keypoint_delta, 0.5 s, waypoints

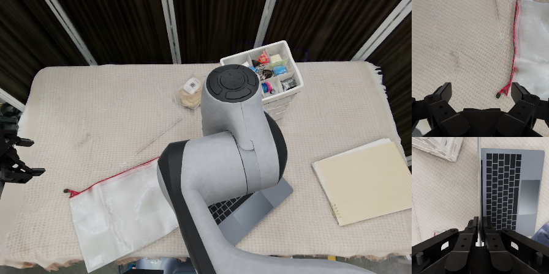R 41 602 170, 2 100 -2, 63 -2 -78, 6. L -460 640 170, 29 94 18, 53 0 -85, 85. Camera 831, 0 94 34, 100 0 0

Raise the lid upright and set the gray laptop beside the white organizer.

R582516568512499477484496477 L500500499502500496498499504
